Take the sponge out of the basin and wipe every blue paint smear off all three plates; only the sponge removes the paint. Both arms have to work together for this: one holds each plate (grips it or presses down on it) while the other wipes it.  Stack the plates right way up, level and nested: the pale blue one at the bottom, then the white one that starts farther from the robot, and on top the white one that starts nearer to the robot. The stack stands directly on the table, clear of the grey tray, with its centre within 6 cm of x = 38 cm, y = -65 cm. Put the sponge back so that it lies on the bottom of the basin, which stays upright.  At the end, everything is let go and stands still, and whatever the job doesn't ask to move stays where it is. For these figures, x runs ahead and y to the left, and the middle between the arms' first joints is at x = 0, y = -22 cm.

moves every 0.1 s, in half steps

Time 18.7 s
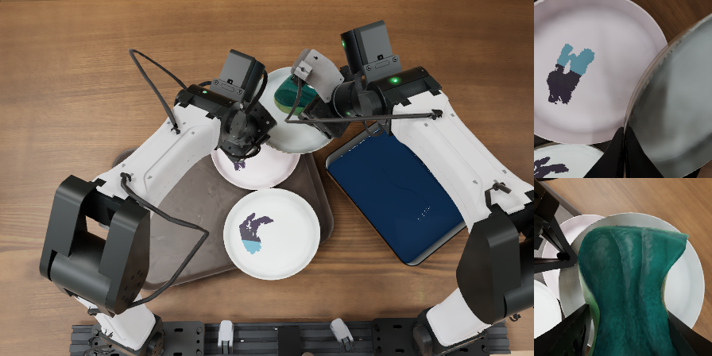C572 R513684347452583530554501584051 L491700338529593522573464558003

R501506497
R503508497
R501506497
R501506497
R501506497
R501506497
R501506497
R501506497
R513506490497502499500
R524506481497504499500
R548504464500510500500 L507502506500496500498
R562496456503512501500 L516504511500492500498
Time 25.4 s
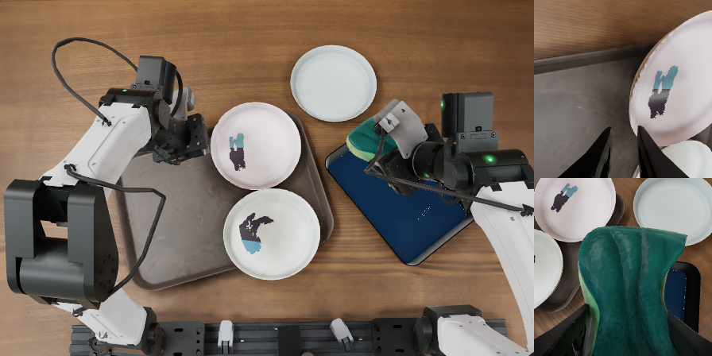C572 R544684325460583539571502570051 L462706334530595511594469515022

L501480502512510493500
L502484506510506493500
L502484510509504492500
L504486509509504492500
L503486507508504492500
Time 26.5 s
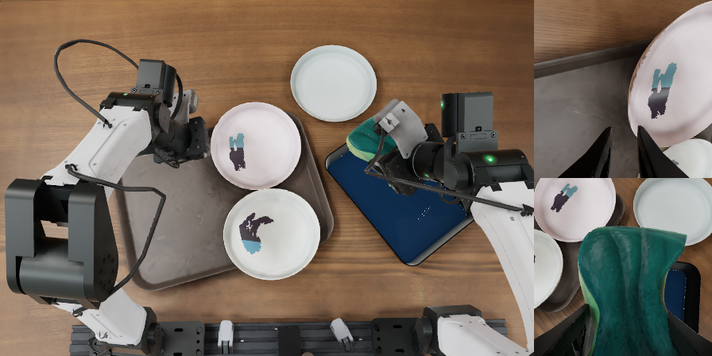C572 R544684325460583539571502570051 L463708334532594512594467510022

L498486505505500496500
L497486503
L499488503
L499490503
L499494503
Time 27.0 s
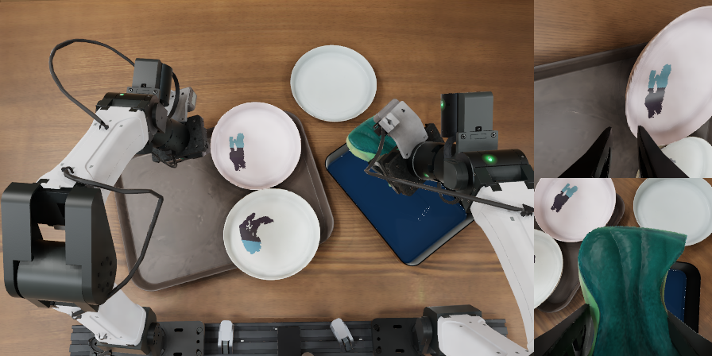C572 R544684325460583539571502570051 L463706335533593514593465509022

hold
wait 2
L502508506
L507518510503500501500
L512530512
L516544506
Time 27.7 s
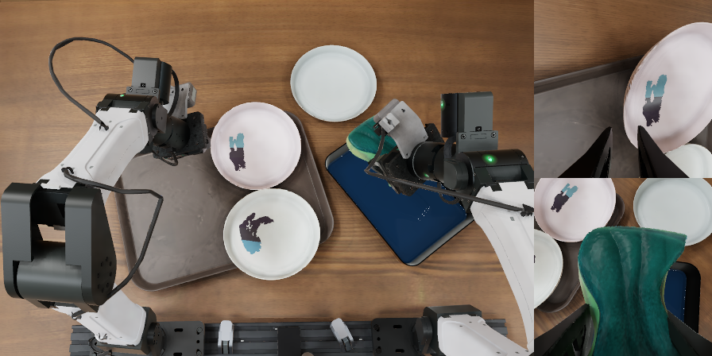C572 R544684325460583539571502570051 L463706338534592519593464507022

L518554501492498501500
L517564495489498500500
L519564489487500501500
L521556489488500503500
L517544488488500503489
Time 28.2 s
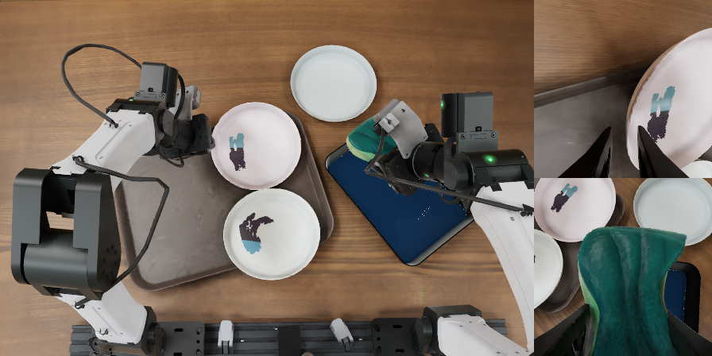C572 R544684325460583539571502570051 L465712340534592520593464508020

L514536487488500503489
L508532488490500502494
L509532490490500502500
L509530490490500502500
L509530490490500502500
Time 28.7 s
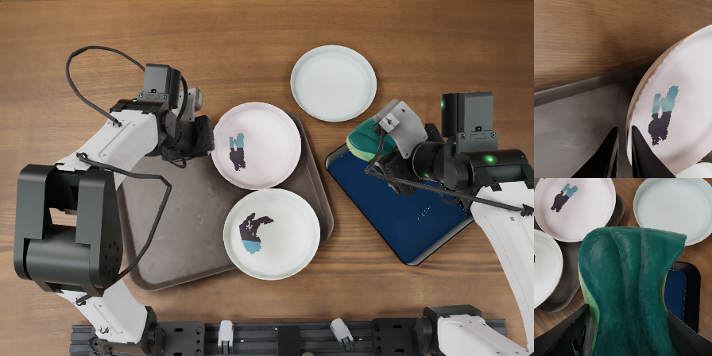C572 R544684325460583539571502570051 L465714339534592518593464508012

L507524491493500503500
L505512496
L502506499499498503488
L500504500498498501488
hold
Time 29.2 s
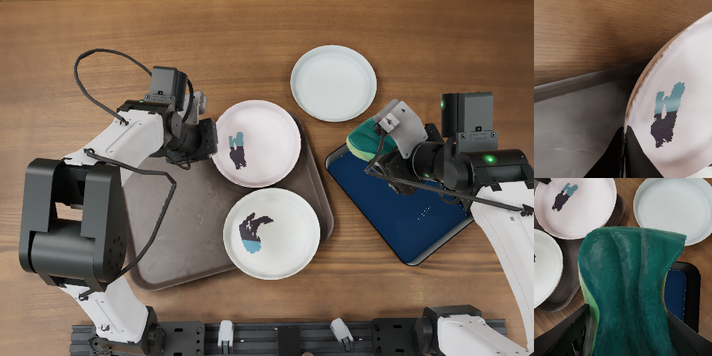C572 R544684325460583539571502570051 L467716338533593516593465509003

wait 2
L498488501
L497472503
L502442510496500500499
L507414521497500497499
L511410536504500494499
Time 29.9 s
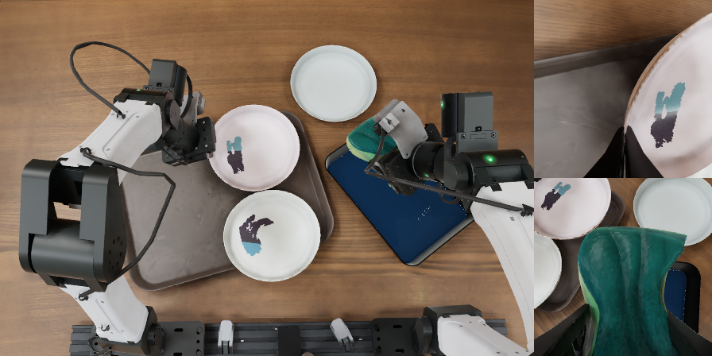C572 R544684325460583539571502570051 L466711336532595507594467513003

R487500510 L536420537502490490499
R473500518500504500500 L558432523493480488499
R451500534502508499500 L569448514494472487499
R432494545502510499500 L567462515500466489499
R431490552502514499500 L557470510501464491499
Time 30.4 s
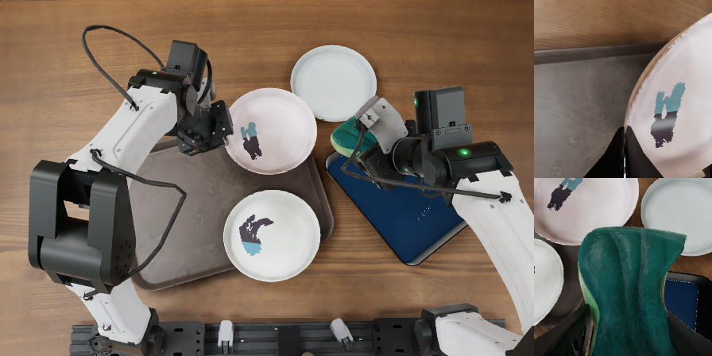C572 R536688328460584537571503570051 L475704338533594507590466526003

R431482562504518498500 L551470506501462493499
R431474567506520499500 L545472503502462495499
R427474568508520499500 L544472501503462497499
R450474552508518499500 L529468501505472496499
R456476549508516499500 L526462504507474497499
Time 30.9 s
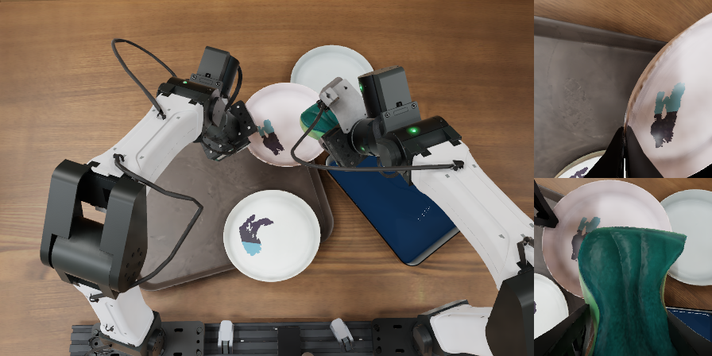C572 R524689337463585538576503565051 L484706338531594511584467544003

R456474549508514499500 L522460506509476496499
R450474550509512501500 L526458504511478495499
R454474544509512501500 L523458503511480495499
R461472541509510501500 L517460504509482496499
R466470538511510500500 L514460507509486496499
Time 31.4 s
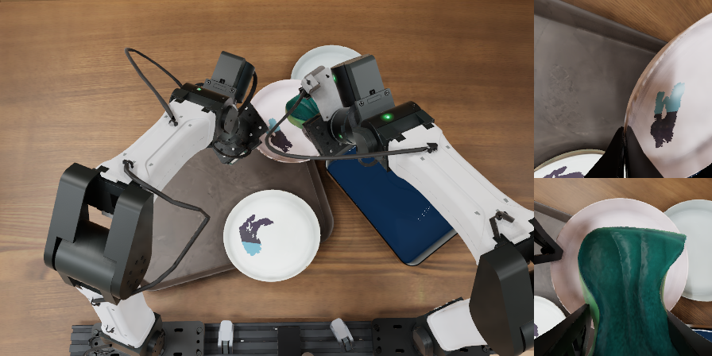C572 R517689342465585539578503562051 L488706337529595515578468554003

R474470531511508500500 L509460507509490496499
R478478525511506500500 L510458509511492495499
R480482524509504501500 L512458508513494494499
R480488524509504501500 L515458509513494494499
R480490524509504501500 L514460507511494495499
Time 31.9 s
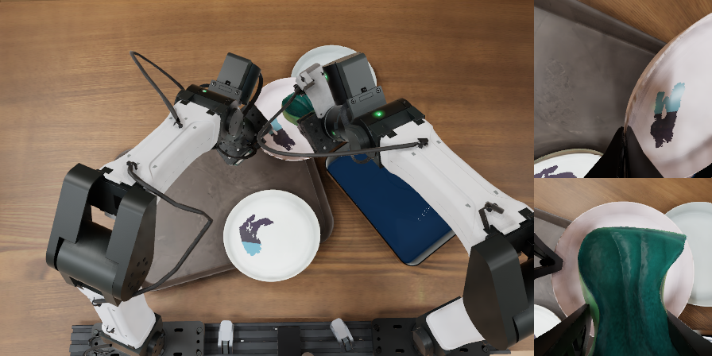C572 R515690344466585540580503560051 L490706337528595516575468558003

R479490522510504502500 L513460505511494495499
R482488519509504501500 L509458507512496497499
R486488513506502499500 L508460508512498497499
R487488510506502499500 L506460508511498495499
R487486510506502499500 L506458508511500495499
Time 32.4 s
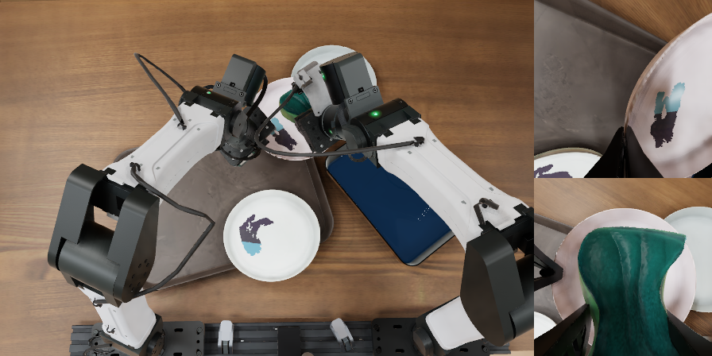C572 R514691345466584542580503560051 L490706337527595517574469560003

R487486510506502499500 L506458508511500495499
R489486509506502499500 L506458508511500495499
R490486511506502499500 L505462507511500495499
R494486511 L504474505507500497499
R496488511 L502490504
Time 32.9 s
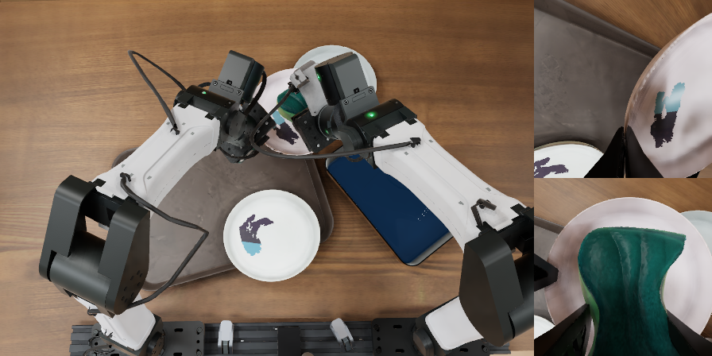C572 R513690346467584543580501559051 L491700338529593521573464558002

R497490508
R497494503
hold
hold
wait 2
R492508506
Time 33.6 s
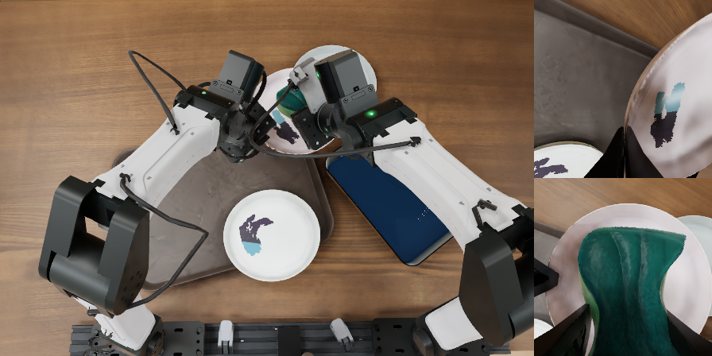C572 R512689347467583545581500559051 L491700338529593522573464558002

R481514511497500499500
R467536519495500498500
R458552525494500496500
R471546519496502495500
R488542507
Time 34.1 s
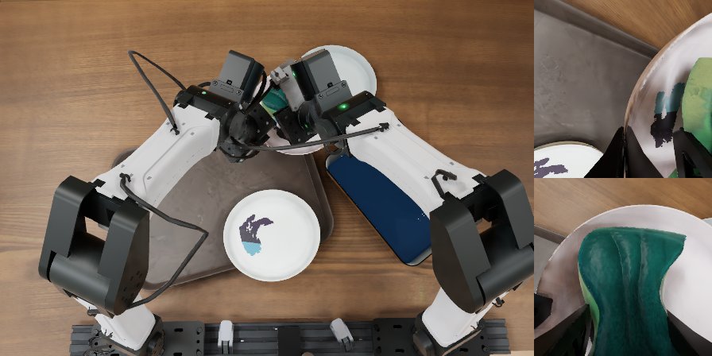C572 R505697350468585542580501560051 L491700338529593522573464558002

R502536504
R505532502
R510544489495502498500
R509544481492496492500
R506540478492490486500
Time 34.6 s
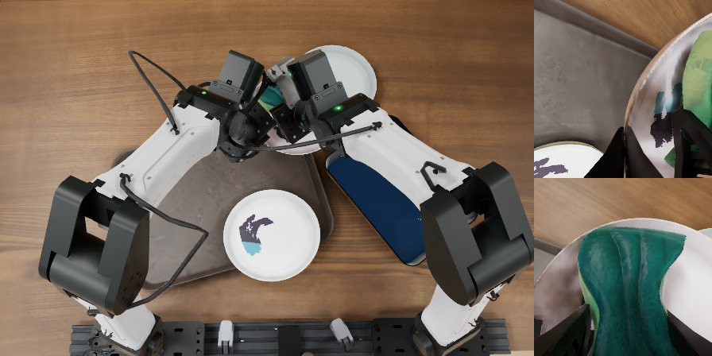C572 R504699353467583545580500560051 L491700338529593522573464558002

R505534472496486486500
R506526469501482487500
R513522470499492494500
R521522467498500501500
R529520470492508506500
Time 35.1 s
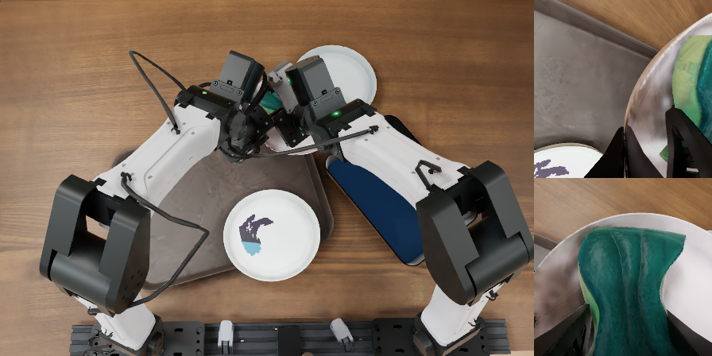C572 R503701353467582547579497562051 L491701338528594522573465559002

R533518475486516508500
R530516485482520510500 L502496499
R527514491480520509500 L502496499
R520514496482514503500 L502496499
R511512500484506498500 L502496499
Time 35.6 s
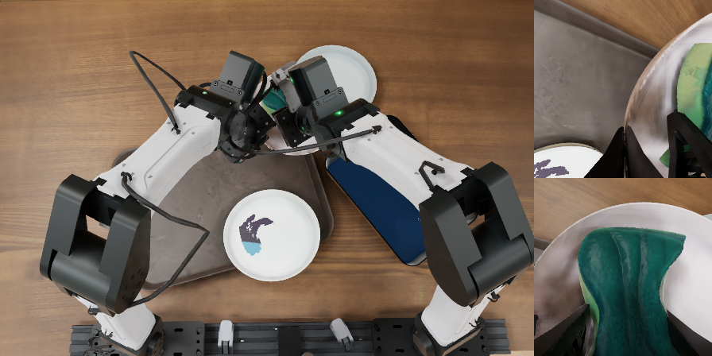C572 R505701352468584544584503555051 L491701338528594522573465559002

R502514499491496493500 L502496499
R495514498495486489500
R496514486501478487500
R497514482504474485500
R499514472505476487500
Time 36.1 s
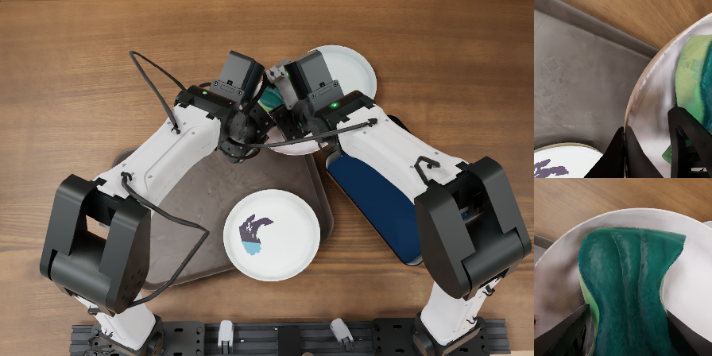C572 R504701353469585543580499560051 L491701338528594522573465559002

R504514468507480491500
R514516466504492498500
R523516462499500503500
R527516467492508506500
R531516476487516510500
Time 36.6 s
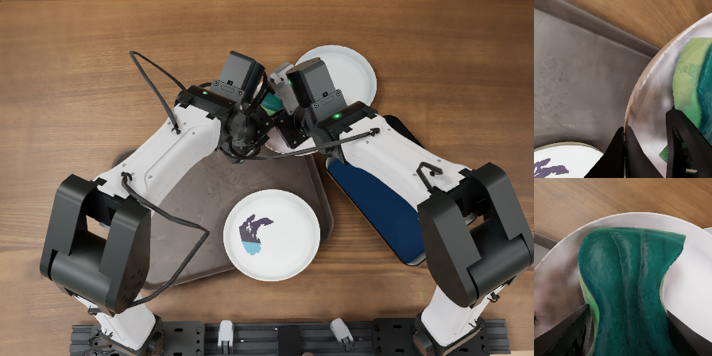C572 R504701352468582547580497561051 L491701338528594521573465559002

R529516486482520510500
R524514490480520509500
R517514493482510503500
R507512495486500497500
R503514492493492494500
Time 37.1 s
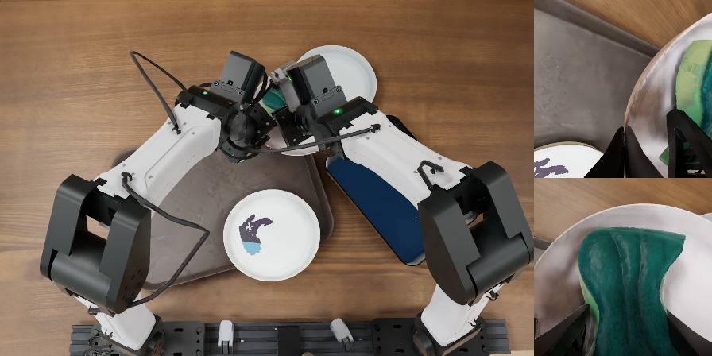C572 R505701352469584544584502555051 L491701338528594521573465558002

R503514486499486494500
R506514484500488496500
R509514485498492496500
R510506483497494497500
R512496482494496496500
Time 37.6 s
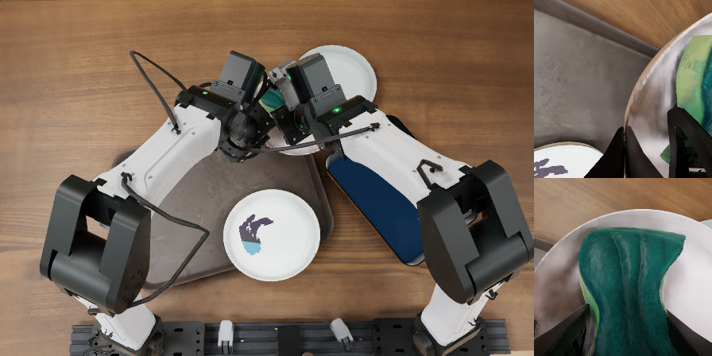C572 R505701353469584545582500557051 L491701338528593522573464558002

R515466480495496498500
R519436479497496497500
R531416471
R542400471506496504500
R538408477509496507500
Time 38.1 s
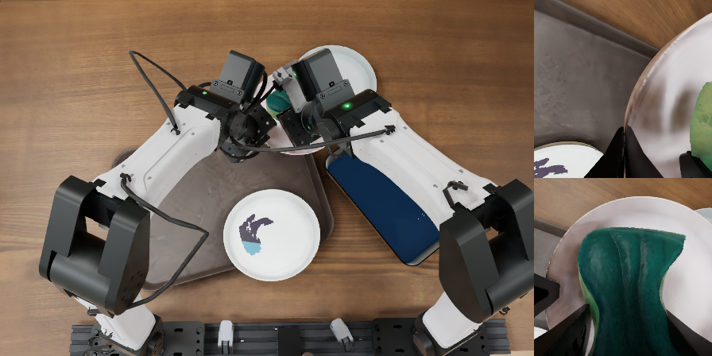C572 R508691347471586541581500558051 L491700338529593522573464558002

R534430483507496506500
R525466487
R517486488
R511488491
R511488491
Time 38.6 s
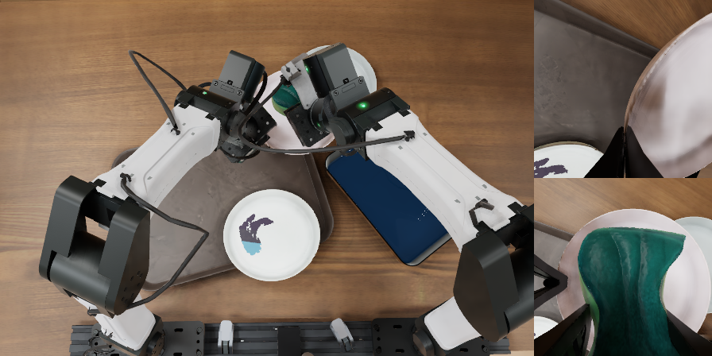C572 R511686346470585542581499559051 L491700338529593522573464558002

R512488493
R510488493
R506492493
R504500494
R502508495
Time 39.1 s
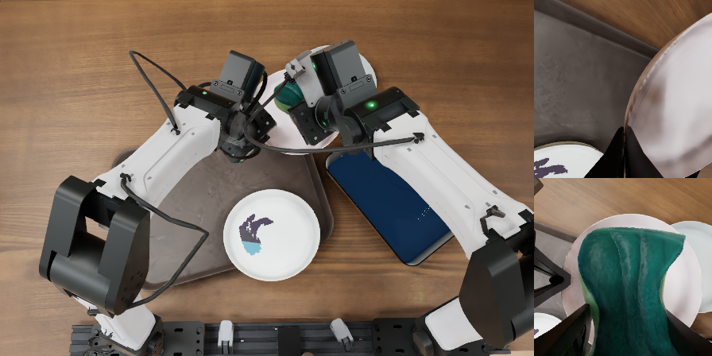C572 R512683346468584543580500560051 L491700338529593522573464558002

R504510494
R504510494
R503510497
R503506497
R502504499
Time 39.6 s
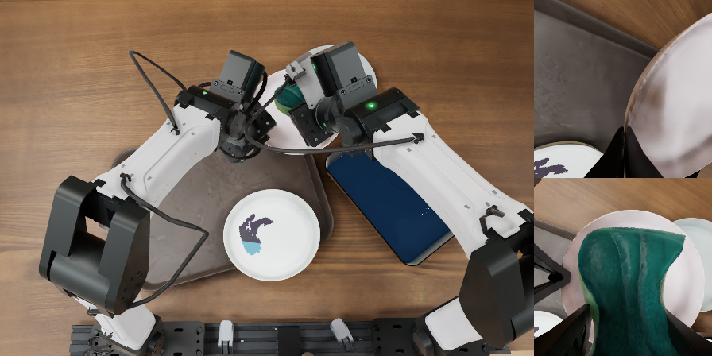C572 R512684345468585542580500560051 L491700338529593522573464558002

R502504499
hold
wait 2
R512502493500504500500
R524502485
R546496471502510499500 L508502508500498500499
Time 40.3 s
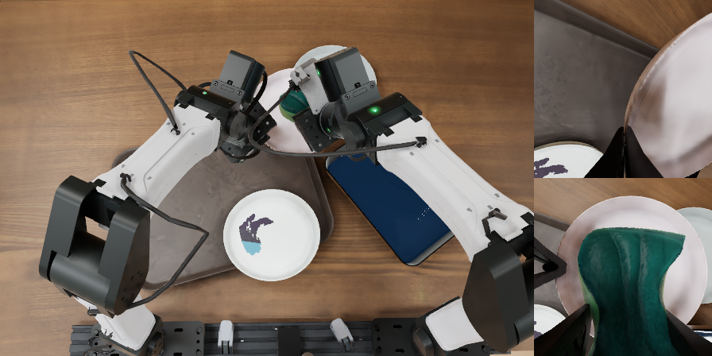C572 R515686343470586541581501559051 L491700338529593522573464558002

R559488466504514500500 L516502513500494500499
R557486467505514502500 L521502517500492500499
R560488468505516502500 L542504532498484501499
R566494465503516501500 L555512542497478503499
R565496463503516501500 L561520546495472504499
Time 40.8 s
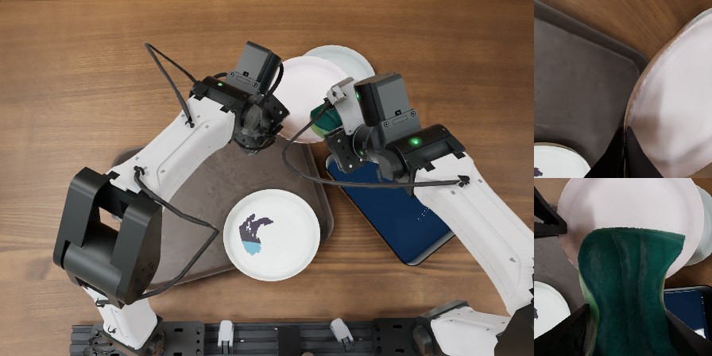C572 R529685334473585545586500551051 L498698343528593525569463562002

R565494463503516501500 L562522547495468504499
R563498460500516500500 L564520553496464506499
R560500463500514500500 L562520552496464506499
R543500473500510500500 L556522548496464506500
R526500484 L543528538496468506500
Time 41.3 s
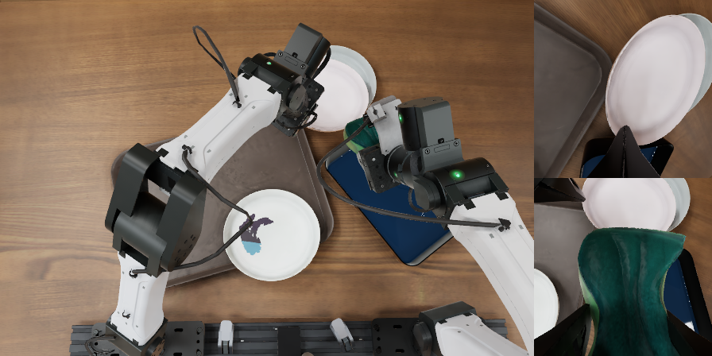C572 R541684326478585548591500541051 L512698353522593528557464574000

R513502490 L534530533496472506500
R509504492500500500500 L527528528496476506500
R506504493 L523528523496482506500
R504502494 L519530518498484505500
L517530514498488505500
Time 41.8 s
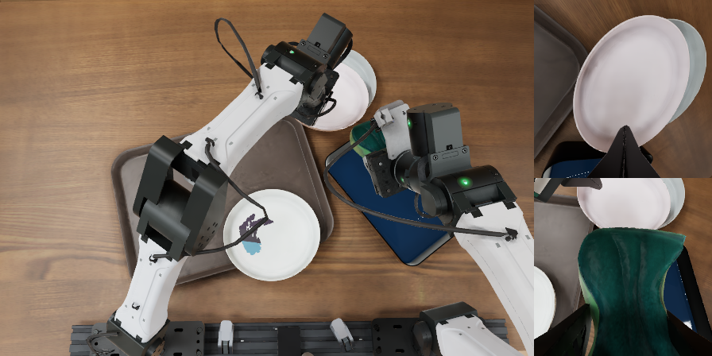C572 R544684325479585549591500540051 L517698358518593531548464580000

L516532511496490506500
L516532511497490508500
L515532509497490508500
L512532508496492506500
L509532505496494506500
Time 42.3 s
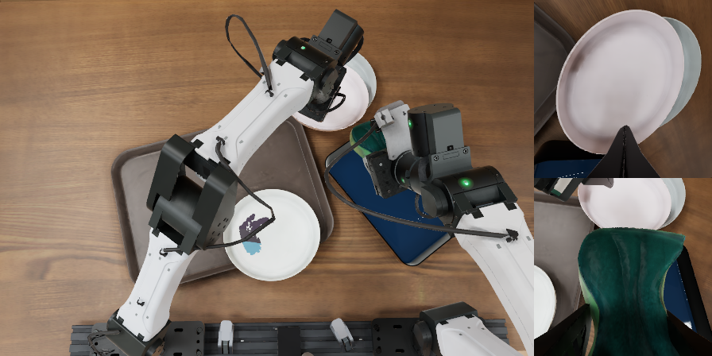C572 R544684324478584549591500541051 L520698360516593532545464582000

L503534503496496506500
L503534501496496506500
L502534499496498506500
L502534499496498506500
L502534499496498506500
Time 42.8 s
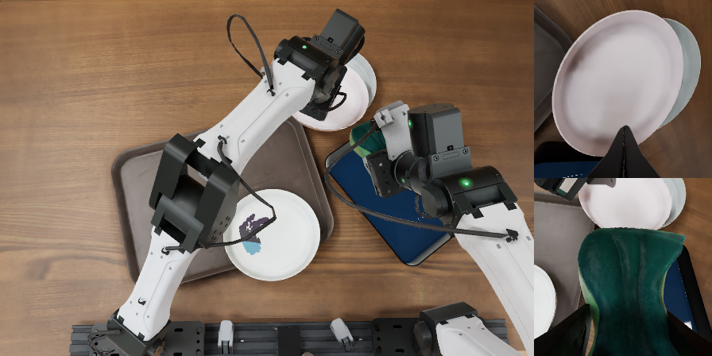C572 R543684324478584549591500541051 L520700360515594531544465583000

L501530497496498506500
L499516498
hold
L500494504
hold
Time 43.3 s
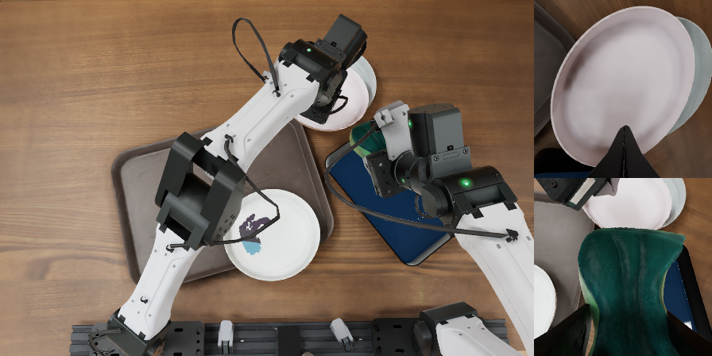C572 R543684324478585549591500541051 L520702360513594530544467583000

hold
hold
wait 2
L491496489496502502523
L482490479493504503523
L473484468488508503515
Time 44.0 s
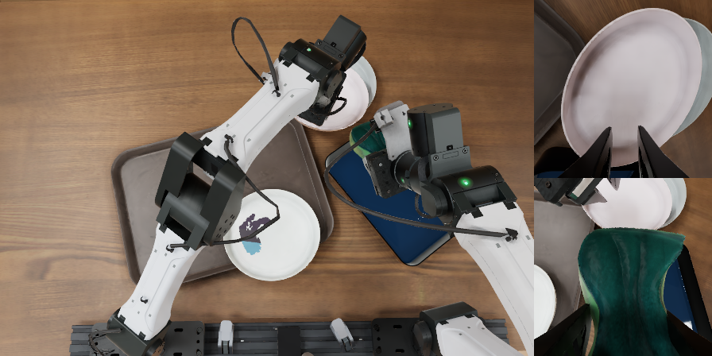C572 R543684324478585548591500541051 L519703358511596527545471584023

L469478463489510500500
L473472462491510499500
L473462464492510497500
L476456474496508495500
L479458481498506494500
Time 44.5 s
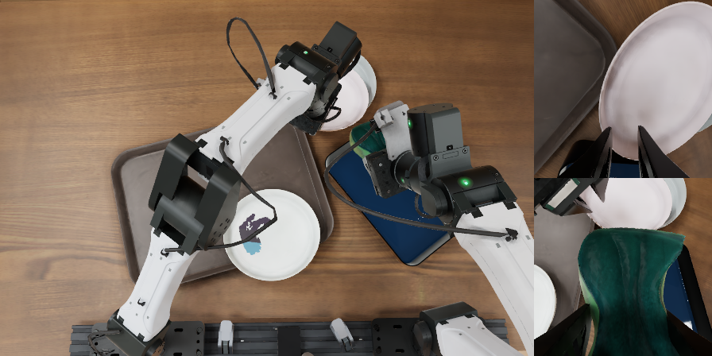C572 R543684324478585548591500541051 L516703352510597520550478584023

L477466482498506494500
L475472482496504495500
L474472481497504497500
L475470482497504497500
L478468483498504496500
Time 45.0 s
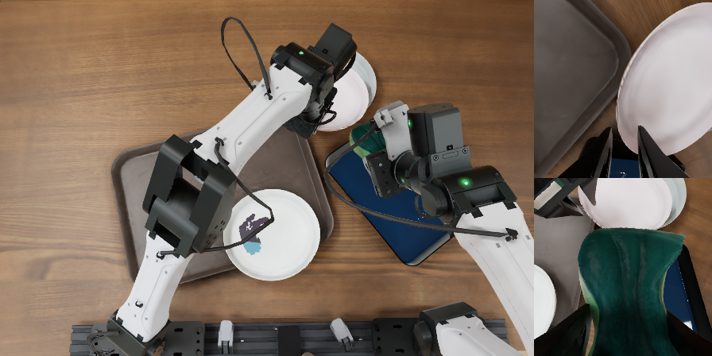C572 R544684324478585548591500541051 L513703349509598517552481584023

L482468488499504494500
L483470492499502494500
L487470495501502493500
L487472495
L486472493
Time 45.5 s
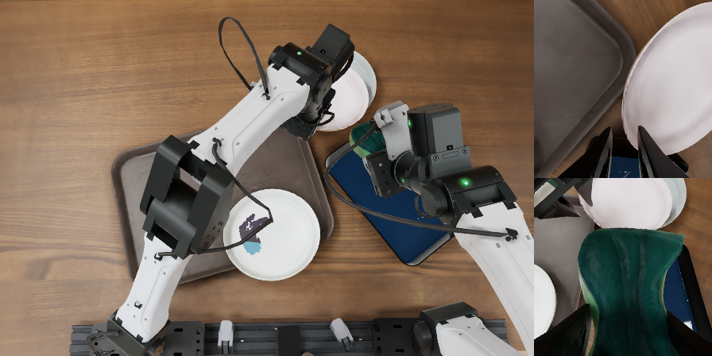C572 R544684324478585548591500541051 L513702348509598515552482583023

L486472493
L491472499
L496482500
L499496498
L499506498
